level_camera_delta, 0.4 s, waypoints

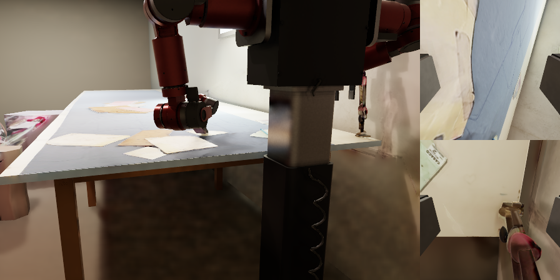R 592 104 1376, 4 100 -1, 93 -3 36, 78. L -20 223 1425, 20 47 86, 11 -88 46, 77. Camera 273, 0 21 98, 100 0 0

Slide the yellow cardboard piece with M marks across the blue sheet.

R500500500500500500499 L510501485500500499501
